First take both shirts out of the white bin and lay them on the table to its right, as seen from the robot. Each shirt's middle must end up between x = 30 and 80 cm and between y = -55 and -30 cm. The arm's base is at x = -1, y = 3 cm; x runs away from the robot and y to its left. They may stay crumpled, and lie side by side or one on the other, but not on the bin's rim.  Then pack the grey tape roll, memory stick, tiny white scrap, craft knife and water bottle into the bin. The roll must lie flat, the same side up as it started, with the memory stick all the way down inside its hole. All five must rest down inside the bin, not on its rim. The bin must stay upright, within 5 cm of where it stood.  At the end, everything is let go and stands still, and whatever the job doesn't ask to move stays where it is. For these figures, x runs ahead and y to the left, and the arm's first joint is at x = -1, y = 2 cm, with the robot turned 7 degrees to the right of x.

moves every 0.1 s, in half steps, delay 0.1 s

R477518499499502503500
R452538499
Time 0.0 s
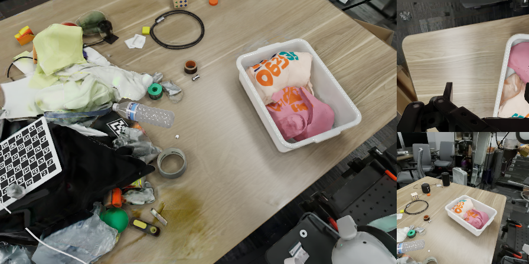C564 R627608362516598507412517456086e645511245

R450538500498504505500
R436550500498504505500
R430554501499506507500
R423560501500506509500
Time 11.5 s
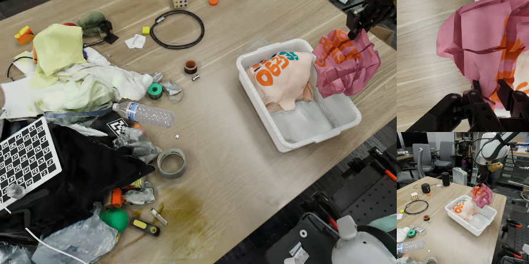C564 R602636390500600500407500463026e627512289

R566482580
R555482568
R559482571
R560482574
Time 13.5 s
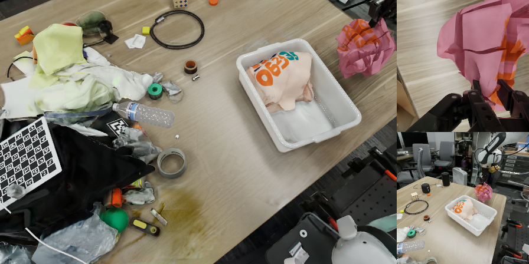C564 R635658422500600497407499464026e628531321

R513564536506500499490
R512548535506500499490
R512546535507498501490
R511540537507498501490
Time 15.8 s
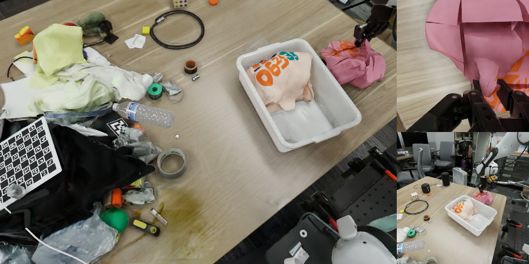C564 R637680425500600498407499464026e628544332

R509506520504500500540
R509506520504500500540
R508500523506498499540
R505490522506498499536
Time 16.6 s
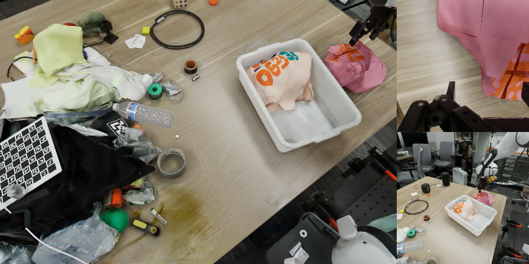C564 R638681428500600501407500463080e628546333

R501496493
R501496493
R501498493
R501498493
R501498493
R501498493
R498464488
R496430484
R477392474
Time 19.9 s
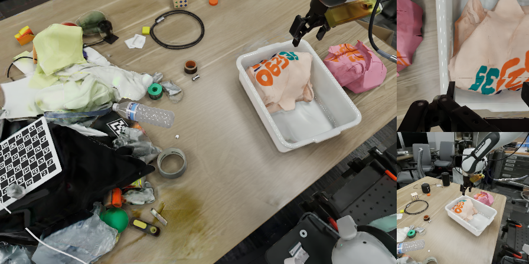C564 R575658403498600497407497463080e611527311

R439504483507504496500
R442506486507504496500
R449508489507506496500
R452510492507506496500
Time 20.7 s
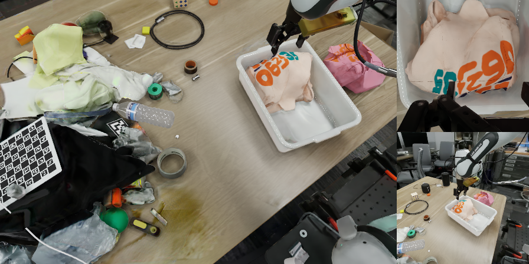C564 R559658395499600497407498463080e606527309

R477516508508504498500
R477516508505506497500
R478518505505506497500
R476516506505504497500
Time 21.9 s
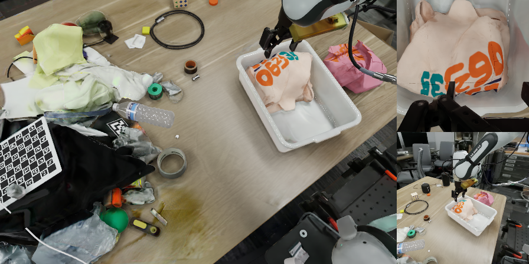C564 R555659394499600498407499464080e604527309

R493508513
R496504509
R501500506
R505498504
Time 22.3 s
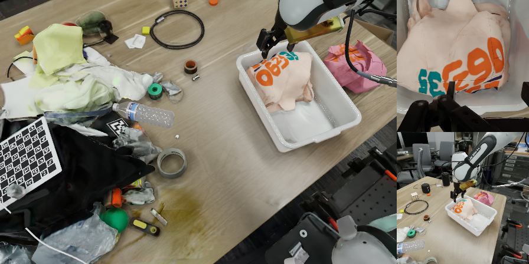C564 R554661395500600500406500465080e603528310

R504496503
R502498499
hold
R500498496
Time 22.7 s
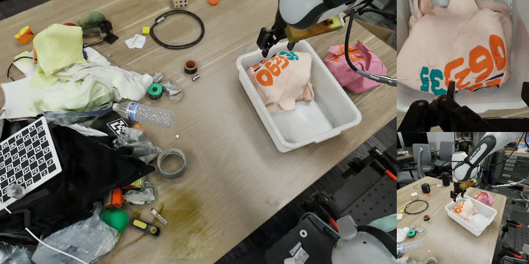C564 R554660396500600500406500466080e603529310

R503498496
R503498496
R503498496
R503498496
R503498496
R503498496
R503498496
R503498496
R503498496
R503498496
R503518496498498501483
R501538497498496501483
R500558500500496500486
R496572505
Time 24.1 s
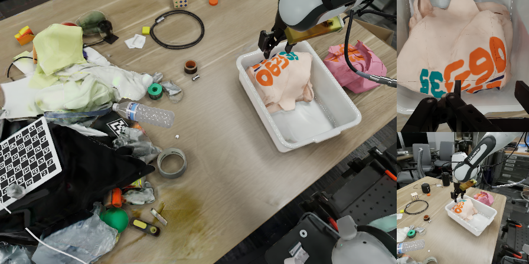C564 R555663395501600499406501466063e602530311

R493568508
R491556512502496504500
R488542511502496504500
R486530512503496505500
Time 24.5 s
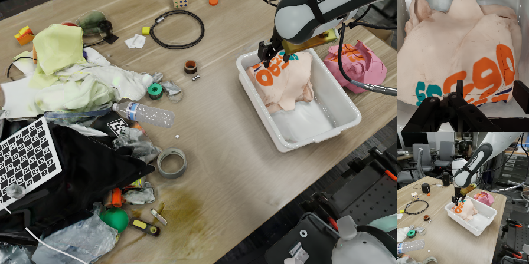C564 R556671394502600498406501465063e601533313

R487522514503496505500
R486518512503496505500
R486514512503496505500
R486514512503496505500
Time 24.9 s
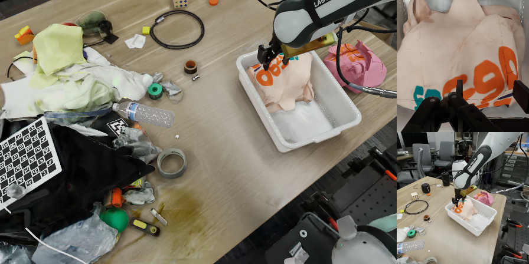C564 R556673394502600498406502465063e600534314

R486514512503496505500
R486514512503496505500
R486514512503496505500
R486514512503496505500
R488514511503496505500
R490514510503496505500
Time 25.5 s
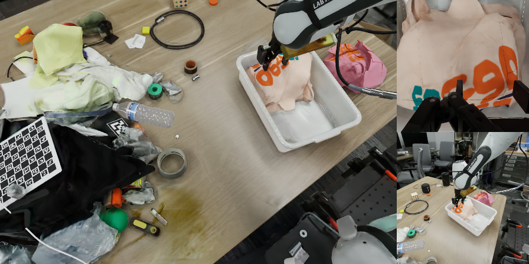C564 R555674394502600500407501464063e600534314

R493512508
R495510507
R496516505
R497524504
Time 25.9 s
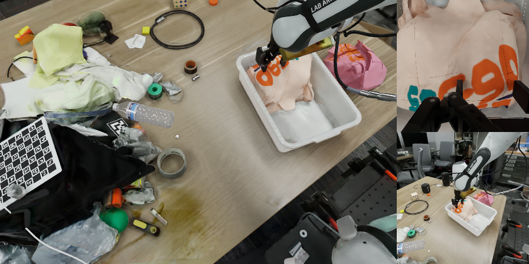C564 R555675394501600500407501464063e599535315

R497532504
R499534503
R499532503
R501534502
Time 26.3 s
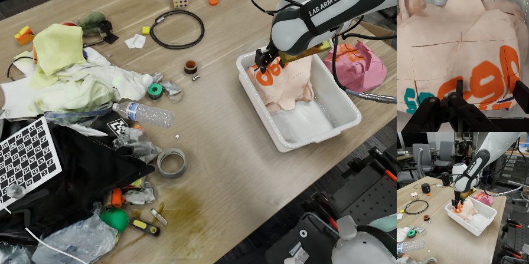C564 R554677395501600501407501463063e599536316

R502538499
R504544498
R504548495
R504550495
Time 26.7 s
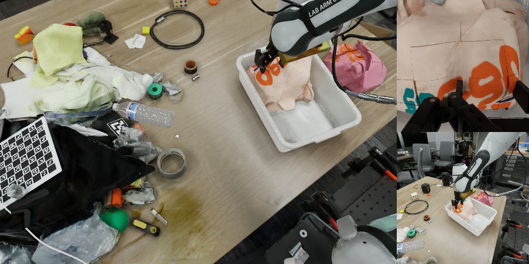C564 R554677395500600502407501463063e599536316

R506550494
R505548493
R505548493
R506546490
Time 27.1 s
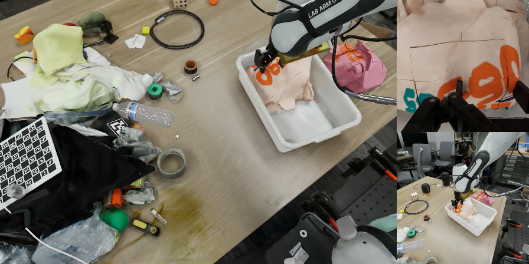C564 R554678395500600502407501463063e599536316

R506546490
R506546490494502501500
R506546490494502501500
R506546490494502501500
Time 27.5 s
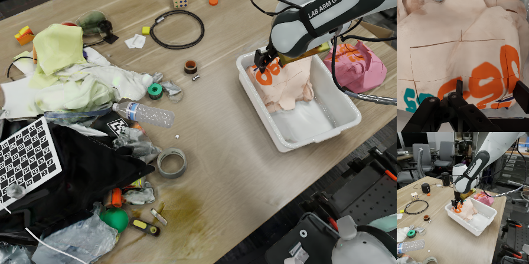C564 R554678395500600502407501463063e599537316

R506546490
R506546490
R506546490
R506546490496502500460
R506544490496502500460
R505546488494500501460
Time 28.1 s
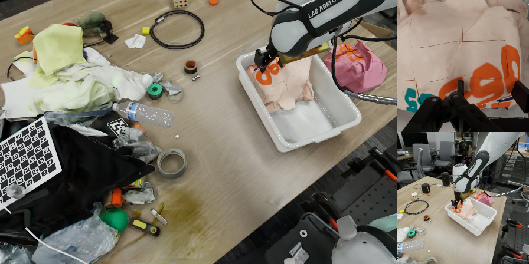C564 R554678396500600502407501464050e599537316

R503546485493500499460
R500546484493500499460
R500544484493500499460
R500544484493500499460
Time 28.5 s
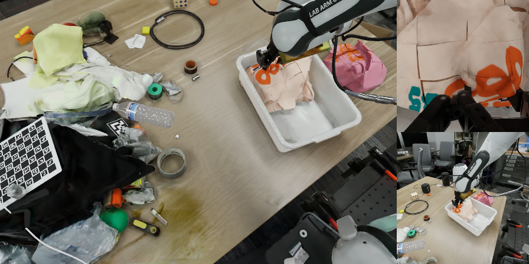C564 R555678396500600502407501464046e599537317

R500544484493500499490
R500544484493500499490
R500544484493500499490
R500544484
R500544484
R500544484
R500544484
R500544484
R500544484
R500544484
R500544484
R500544484
R503516480
R506490477
R507444471493500499490
R510400467493500499490
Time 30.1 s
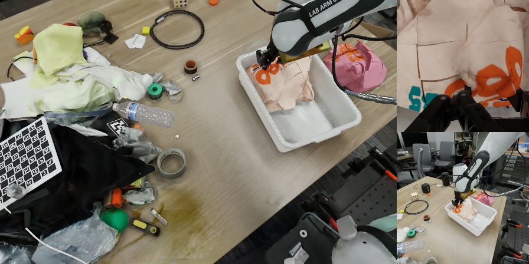C564 R555676396500600502407501464045e600534315

R510358467
R511330467
R516320466498500501460
R520320469500500500460
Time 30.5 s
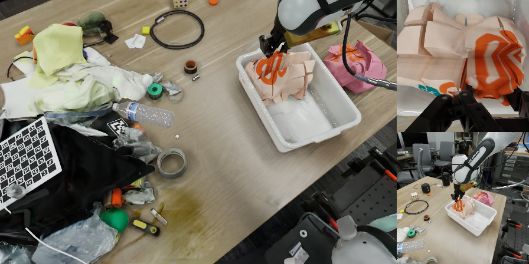C564 R554654396499600501407499464043e604528309

R500500500500500500460
R500500500
R502534499
R499518503
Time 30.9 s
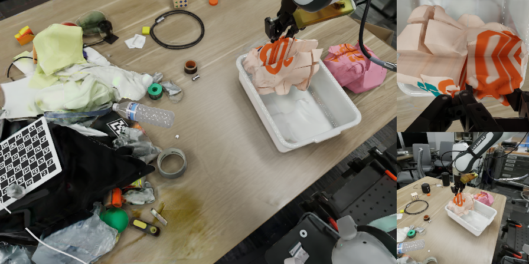C564 R554651395499600500407499463043e607524305

R495498507
R495492507
R497494506
hold
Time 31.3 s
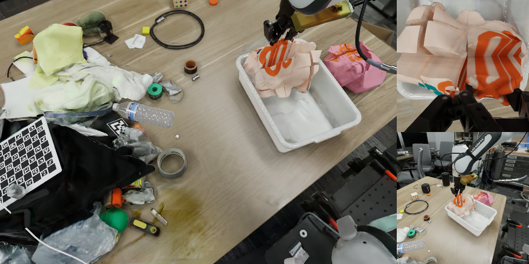C564 R554650396499600501407499463043e607525306

hold
hold
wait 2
R501530497
R501558497
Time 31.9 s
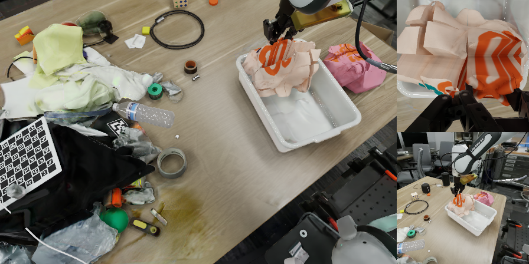C564 R554651396499600501407499463042e606526307

R501582497
R501590497
R500578496499502498490
R498564496
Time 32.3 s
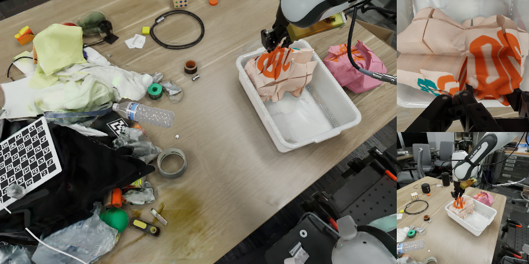C564 R554662396500600500407500463042e604529310

R497548499
R495536503
R492530502
R494526501
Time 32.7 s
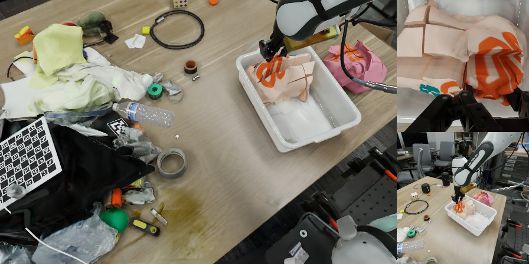C564 R555668395501600500407501463042e602532313

R495526498
R495524498
R496524497
R495524496
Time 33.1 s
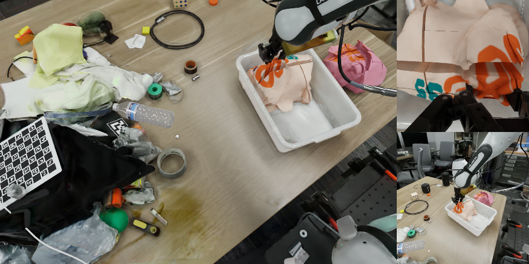C564 R555672395501600500407501463042e601533314

R495518496
R496514497
R496510497
R496508497
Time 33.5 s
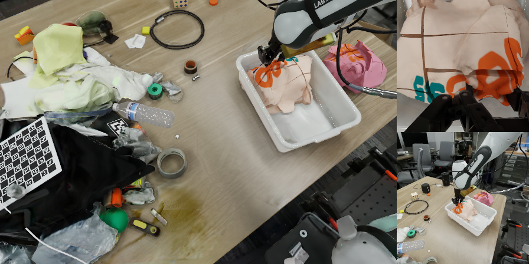C564 R555673395501600500407501463042e600534315

R496508497
R496508497
R496508497
R498506496
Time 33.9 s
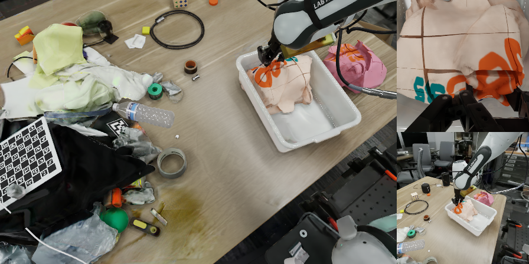C564 R555673395501600501407501463042e600534315

R498506496
R500504496
R500504496
R501502497
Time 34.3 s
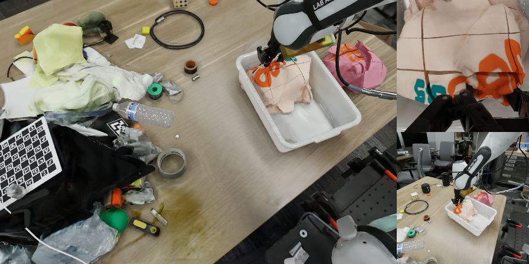C564 R554673395501600501407501464042e600534315

R501502497
hold
hold
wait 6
R501500497500498500521
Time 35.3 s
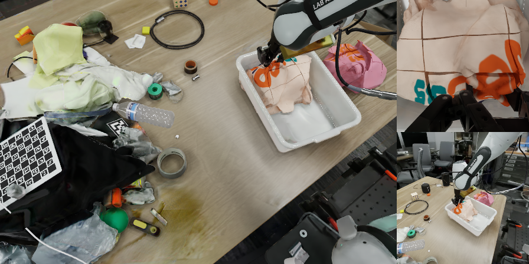C564 R554674395500600500407500464042e600534315

R501500497500498500521
R501500497500498500521
R501496502501498502514
R501492506501500502505
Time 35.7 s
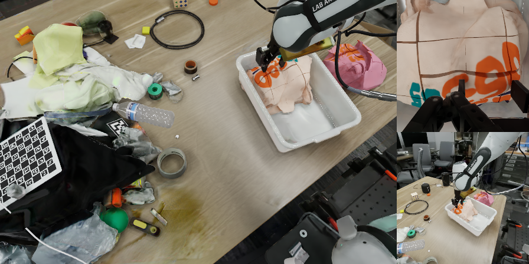C564 R554675394500600500407500464063e600535315

R504490507
R503490505
R503490505
R500490504
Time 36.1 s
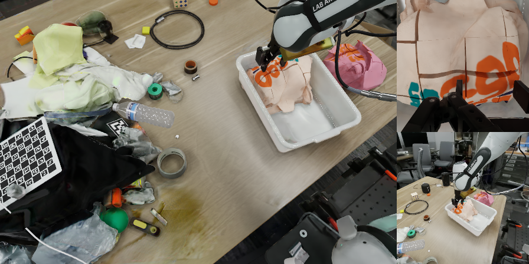C564 R554675394500600500407500464063e600535315

R499492503
R500494500
hold
R499508498
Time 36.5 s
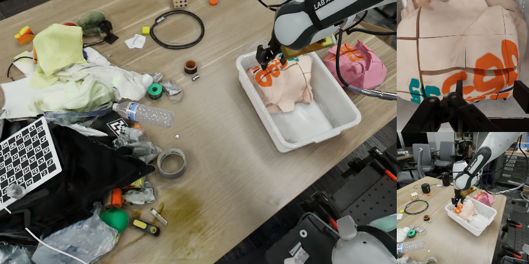C564 R554673395499600501407499464063e601534315

R499516498
R499526498
R499536498
R499546498
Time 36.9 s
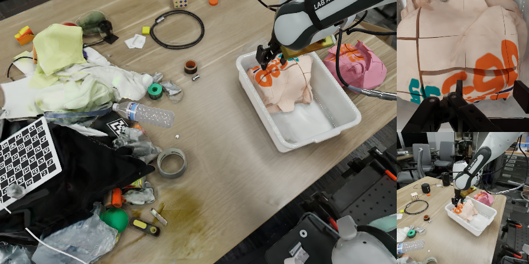C564 R555674395499600500407500464063e600535315

R498548501
R497542504
R497538504
R497538504
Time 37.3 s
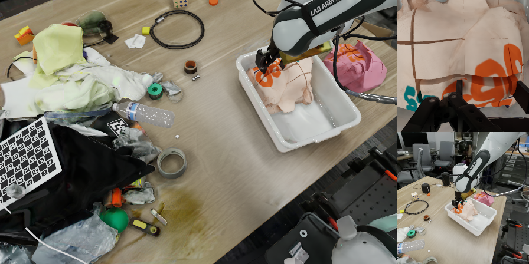C564 R555678394499600500407500464063e600536317

R499544503
R499544503
R501548502
R500554500
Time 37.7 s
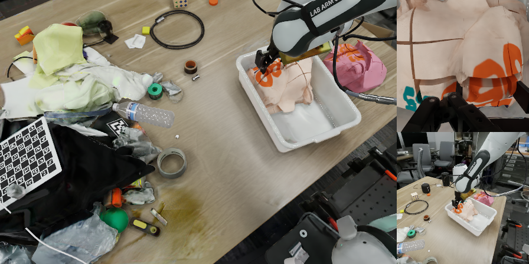C564 R554678394499600501407499464063e600536317

R502556499
R502556499
R504554498
R504554498
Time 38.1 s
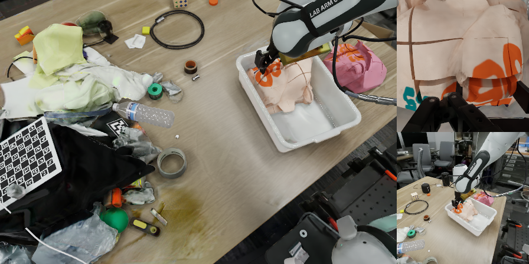C564 R554678395499600501407499464063e600537317

R503554496
R503554496
R503554496
R503554496
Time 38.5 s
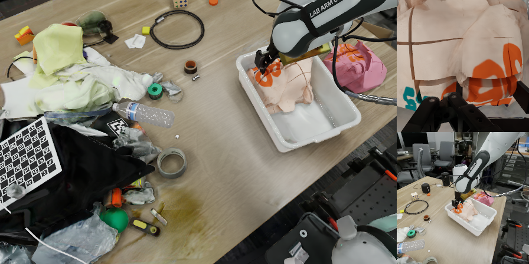C564 R554678395499600501407499464063e600537317

R503554496
R503554496
R503554496499500498460
R503554496499500498460
R504554495496500497460
R502556492496500497460
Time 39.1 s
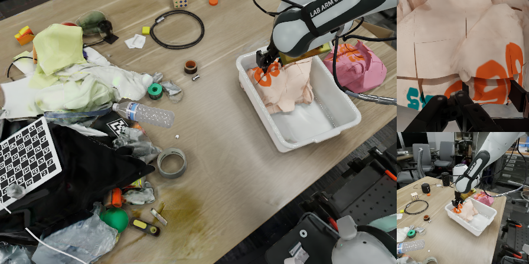C564 R554678395499600502407499464047e600537317

R502556492496500497460
R502556492496500497460
R502556492496500497460
R502556492
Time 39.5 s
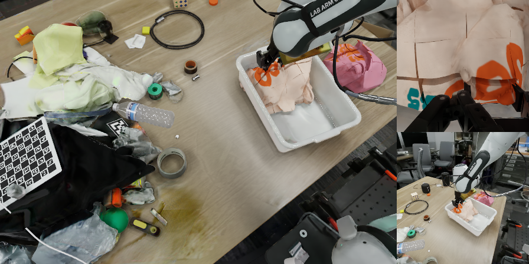C564 R554678395498600502407499464047e600536316

R502556492
R502556492
R502556492
R502556492
R502556492
R502556492
R502556492
R502556492
R502556492
R502556492
R502556492
R502540492
R503524489
R505502488
R506482486
R508458485
R508434482
R508412482
R510398481
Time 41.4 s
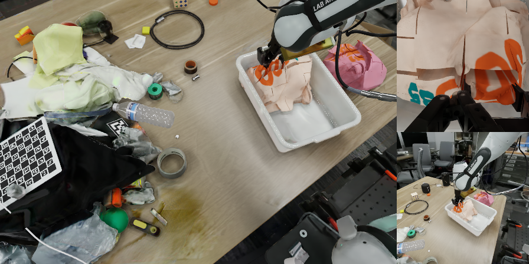C564 R554672395498600501407499464047e602533314

R512386480
R514382479
R515374478
R516370480
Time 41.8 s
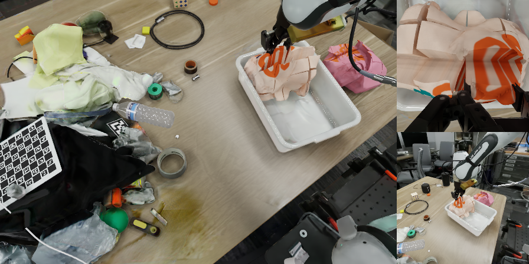C564 R554655395497600500407498464047e606526307

R525366496
R532364512502500495490
R500500500500500500462
R500500500500500500472
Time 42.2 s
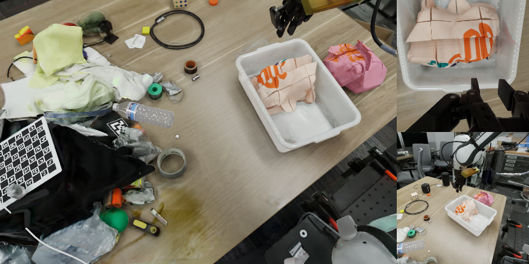C564 R555635395496600501407496464020e611520301

R497528495497500499480
R496518500499500498488
R496510505
R496508505
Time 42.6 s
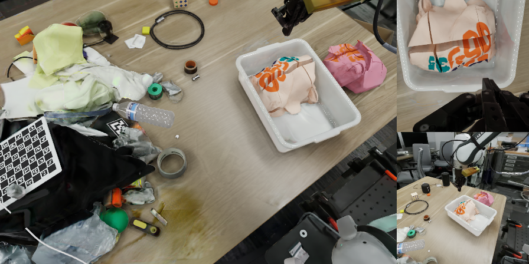C564 R555638394496600500407496464000e611520300

R496508505
R497508506
R498508505
R497516506502484499540
R497522506502468499540
